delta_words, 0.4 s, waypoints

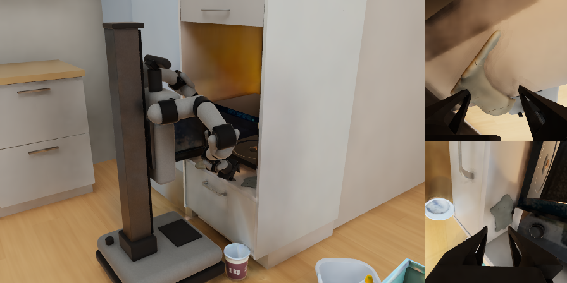R 111 767 1625, 50 67 55, 44 -74 50, 41. L -9 821 1919, -1 100 2, 26 2 -96, 89. Camera 840, 0 34 94, 100 0 0

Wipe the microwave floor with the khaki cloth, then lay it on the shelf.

R right 0 open 1 L right 21 down 2 near 15 cw 9
